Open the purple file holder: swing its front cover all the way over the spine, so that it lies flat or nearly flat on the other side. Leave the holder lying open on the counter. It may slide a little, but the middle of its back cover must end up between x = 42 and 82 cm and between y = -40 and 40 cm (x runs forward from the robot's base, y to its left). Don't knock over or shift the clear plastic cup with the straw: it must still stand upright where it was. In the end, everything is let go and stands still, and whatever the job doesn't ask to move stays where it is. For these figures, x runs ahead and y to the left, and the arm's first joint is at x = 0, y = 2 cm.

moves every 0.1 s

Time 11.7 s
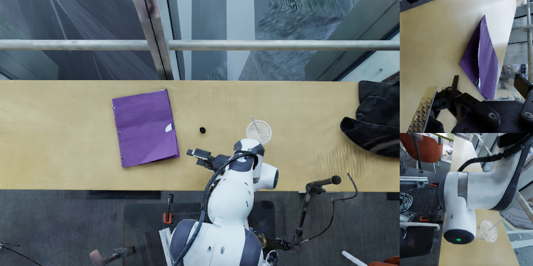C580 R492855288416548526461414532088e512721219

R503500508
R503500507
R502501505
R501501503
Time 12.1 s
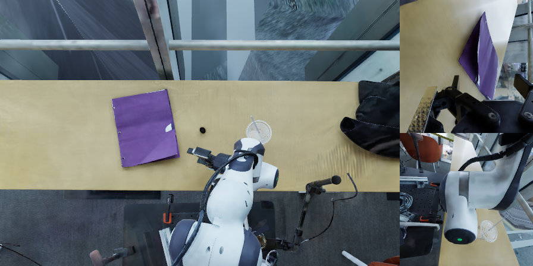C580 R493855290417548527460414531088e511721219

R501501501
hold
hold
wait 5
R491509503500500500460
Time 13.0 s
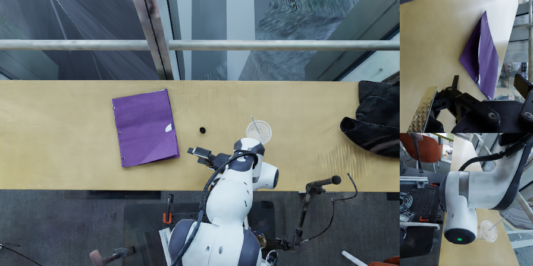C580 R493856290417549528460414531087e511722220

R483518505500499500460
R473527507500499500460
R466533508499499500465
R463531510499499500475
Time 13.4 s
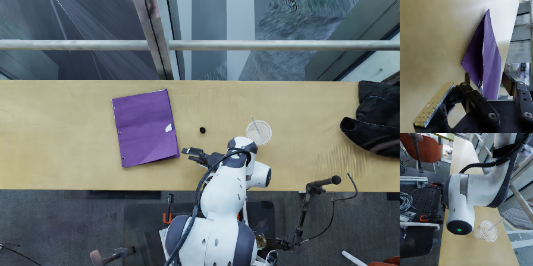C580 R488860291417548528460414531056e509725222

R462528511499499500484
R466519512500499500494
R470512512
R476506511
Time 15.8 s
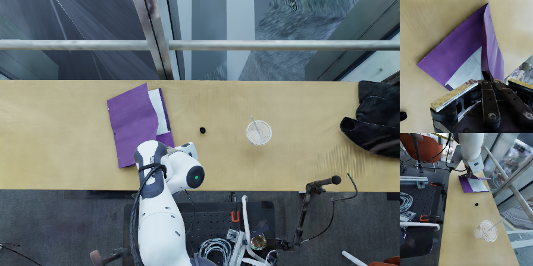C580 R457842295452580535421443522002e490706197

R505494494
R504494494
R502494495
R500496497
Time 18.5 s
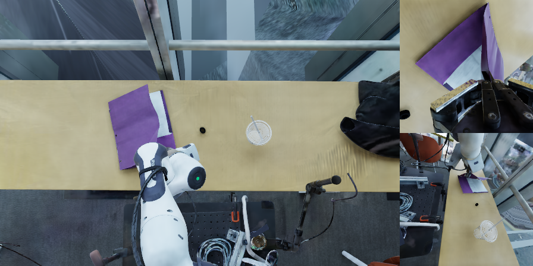C580 R458841294452581534421443523002e492705195

R480479495504500485499
R468472492505500479499
R463469488505500480499
R469474486505500485499
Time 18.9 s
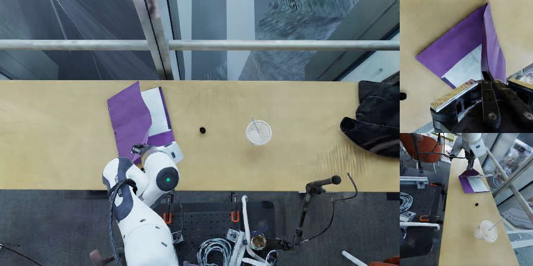C580 R449834295469587538411460520002e487704191

R479481483504500488499
R492487484502501490499
R500491485501501492499
R497491484501501492499
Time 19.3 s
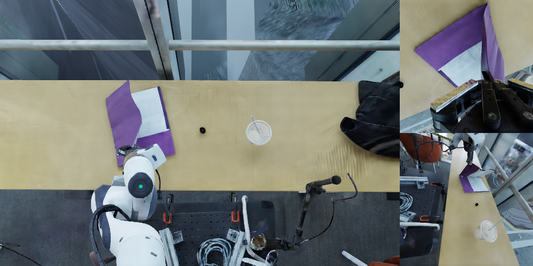C580 R443830294480588542406470518002e484703186

R493490483501501491499
R488491482501501490499
R489494482500501491499
R486496483500501488499
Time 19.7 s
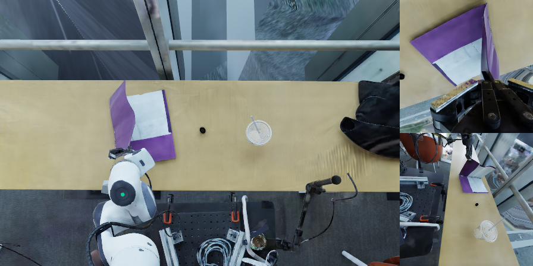C580 R438826291487588545404477517002e480703179

R481497485501502482499
R473495487503502477499
R479495493503502480499
R476494496506502477499
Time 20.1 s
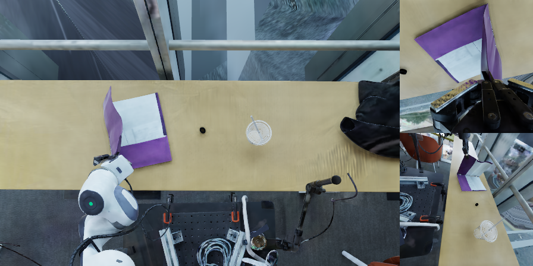C580 R428825285499589546402491516002e468706169

R478495497506503474499
R488496499505503479499
R482496499506503477499
R479498497507503475499
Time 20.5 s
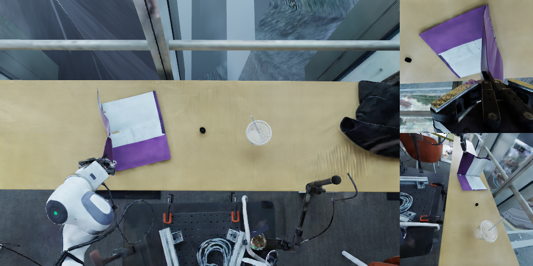C580 R419824283513585550401506516002e456713160

R486498499505503479499
R479500497506503478499
R476503497506503475499
R484503498505503480499
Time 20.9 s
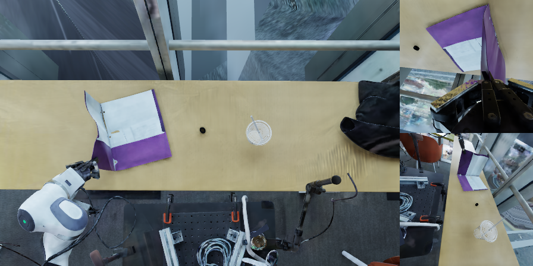C580 R409825281531577555405526517002e444726152

R479507497505503478499
R477510497506503476499
R483508499504503480499
R479512498504501479499
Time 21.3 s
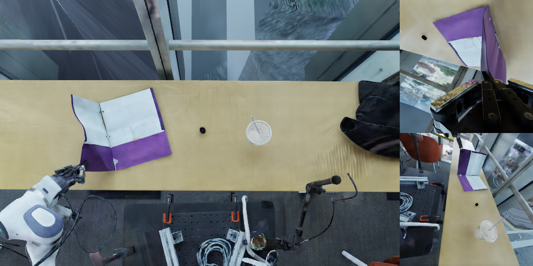C580 R401827278545567560412543518002e436739149

R477516498503499478499
R482513500502499482499
R479518499502498480499
R478520498501498478499
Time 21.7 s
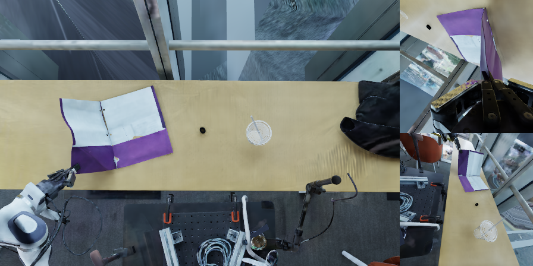C580 R393831276552557564418555517002e431749149

R484517499500499481499
R481521498500498479499
R480523498499497477499
R484518499499498480499
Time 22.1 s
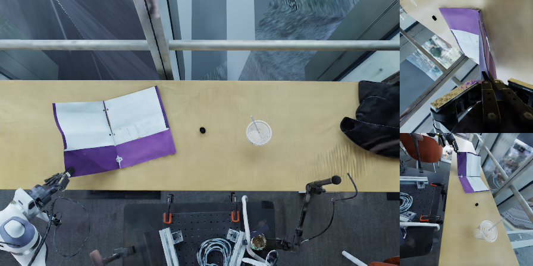C580 R386838274558546567429569515002e427762151

R481521500499498481499
R480524499498498481499
R483521500498499484499
R483527499495499490514
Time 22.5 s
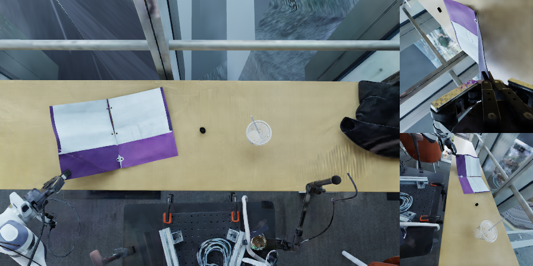C580 R379848272562535570442581512003e425776158

R484532498493499496505
R488526498493500498500
R491524499491500500514e502508527
R492525500490501501519e502506528
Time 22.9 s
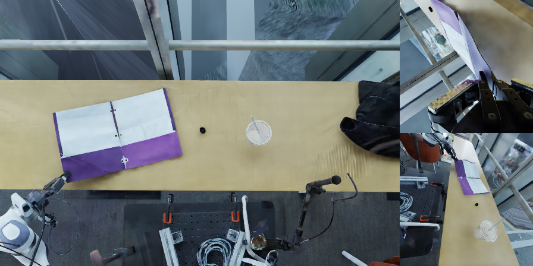C580 R375859271560538570443582505014e425783163

R492525497490501502522
R491520495491501502513
R489509486494501500508
R487502477497500499500
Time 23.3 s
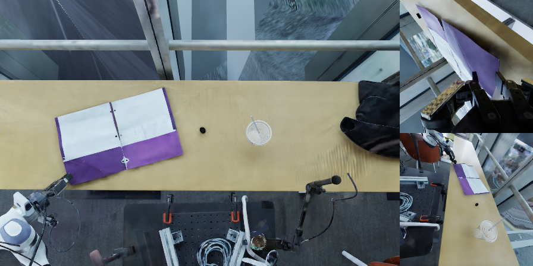C580 R373867269559545567440580499033e426785167

R486491468
R486483463
R490463467500502498500
R493447472500503499500e497465484
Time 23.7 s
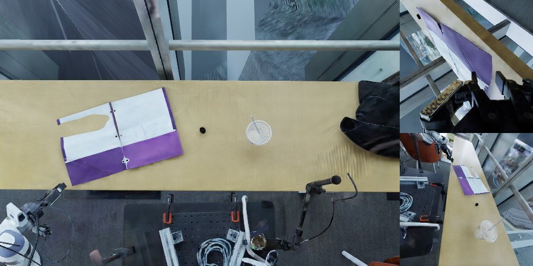C580 R367866259557545569441581497036e426784164

R499430483500504499540e498451483
R505419491499505499540
R511437494497505499540
R515458495497504498540
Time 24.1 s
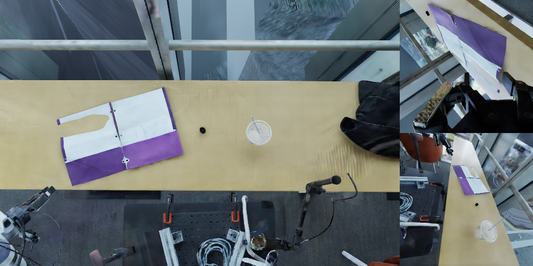C580 R363850257557545569439579499057e425776161

R517476495497503497531
R516487495498502496522
R514491496498502495513
R511490497498501496500
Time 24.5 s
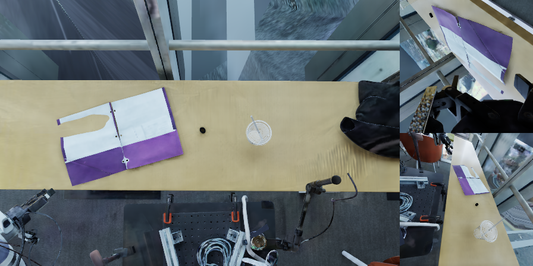C580 R366847257558545568440580499089e425772160

R509489497498501497500
R506490497
R504492497
R502496498
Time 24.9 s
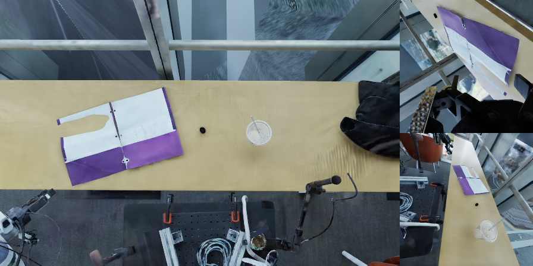C580 R367844256560545567441581498089e425770159

hold
R500503500
R499503501
R499502501
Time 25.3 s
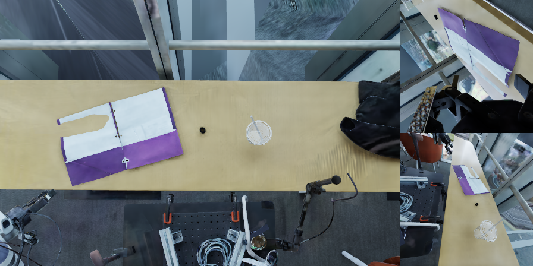C580 R368844255560545566442581497089e425769159

R498501502
R498501502
R498501502
R498501502
R498501502
R498501502
R498501502
R498501502
R498501502
R498500502
hold
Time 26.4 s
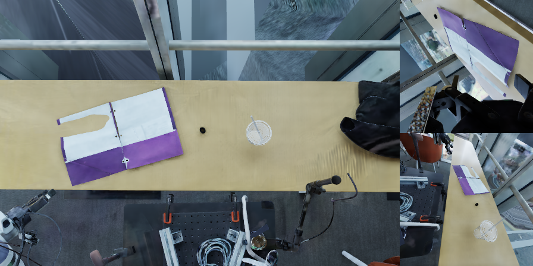C580 R368845256560545566442581498089e425769159

hold
hold
hold
hold
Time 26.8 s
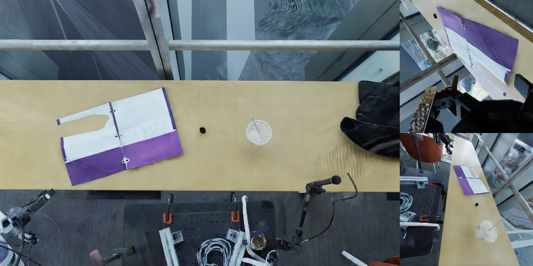C580 R367845256560545566441581498089e425770159

hold
hold
hold
hold
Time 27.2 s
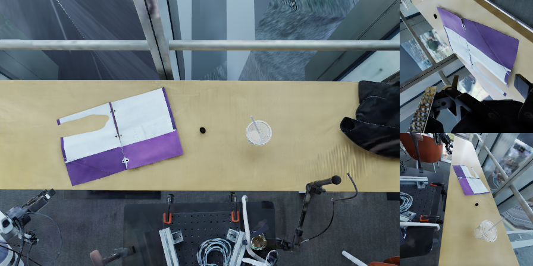C580 R367844256560545566441581498089e425770159

hold
hold
hold
hold
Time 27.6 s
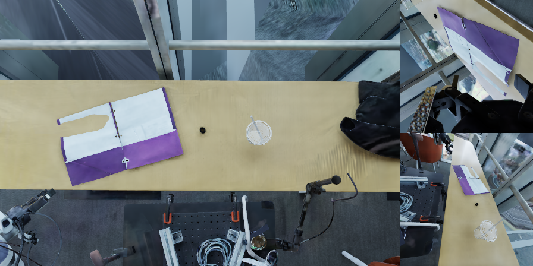C580 R367844256560545566441581498089e425770159

hold
hold
hold
hold
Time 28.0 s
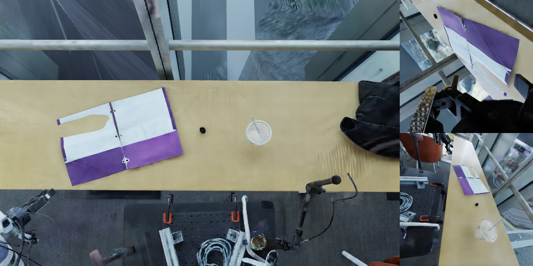C580 R367844256560545566441581498089e425770159

done
